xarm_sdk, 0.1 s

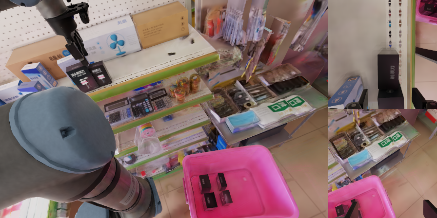R 378 -357 142, 49 -1 -87, 2 -100 2, 88. L 465 517 134, 0 1 -100, -81 -59 -1, 64. Camera 71 3 468, 53 31 -79, 31 -94 -16
right.set_servo_cartesian([378.0, -356.7, 142.0, 178.7, -29.6, 1.8])
right.set_gripper_position(849)
left.set_servo_cartesian([465.1, 517.4, 134.5, -179.7, 0.3, -53.8])
left.set_gripper_position(621)

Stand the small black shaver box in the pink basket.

right.set_gripper_position(850)
left.set_servo_cartesian([469.7, 512.5, 117.8, -180.0, 0.3, -54.1])
